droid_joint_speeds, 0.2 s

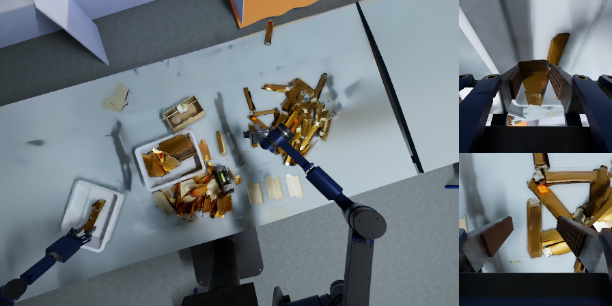R joints -5 57 -51 90 60 39, 674 -310 70, 34 -3 -94, -8 -100 0, 64. L joints 40 -30 -114 38 -36 57, 365 583 116, 32 -19 -93, 51 86 0, 37. Camera 515 -140 1133, 7 -2 -100, -20 -98 0

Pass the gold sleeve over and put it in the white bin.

[-0.01, 0.02, 0.03, 0.05, 0.01, -0.04, 0.16, 0.00, 0.00, 0.00, 0.00, 0.00, 0.00, 1.00]
